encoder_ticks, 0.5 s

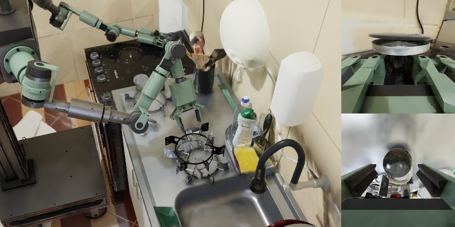R joints 157 -66 -105 -74 5 135 -96, 574 -495 54, 9 -51 -86, 99 16 1, 75. L joints 62 79 -54 -53 -39 -18 4, 727 262 -118, 85 -51 -10, -52 -86 -1, 19. Camera 147 -1614 1430, 20 65 -74, 96 -29 0
3834,1302,851,1211,2109,3579,951,75,2757,2950,1437,1449,1607,1842,2095,19

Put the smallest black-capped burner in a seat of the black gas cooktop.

3821,1290,877,1211,2073,3570,925,75,2752,2948,1452,1464,1605,1827,2080,0
